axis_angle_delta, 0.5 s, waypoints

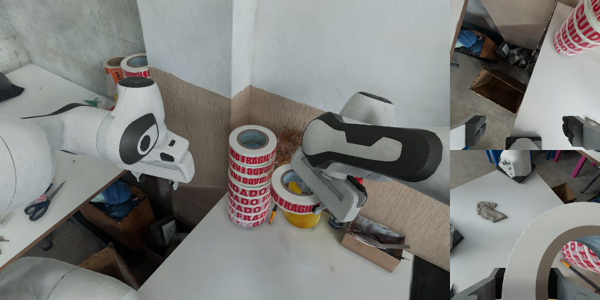R 361 -92 314, -21 23 -95, 78 63 -1, 33. L 323 295 318, -1 0 -100, -2 -100 0, 78. Camera -126 -6 873, 73 19 -66, 26 -97 0

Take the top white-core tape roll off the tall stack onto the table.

right position: -3.7 -12.7 -16.9; rotation: -0.01 -0.07 1.00 21.3; gripper: 0.0
